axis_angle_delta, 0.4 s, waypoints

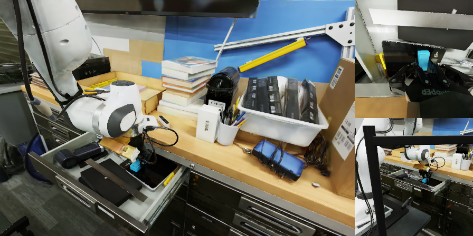R 565 21 233, 11 0 -99, -3 100 0, 32. Camera 176 -376 732, 76 45 -47, 53 -85 5

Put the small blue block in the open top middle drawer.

position: -0.3 -0.1 0.2; rotation: -0.32 0.95 -0.05 0.5; gripper: 0.0
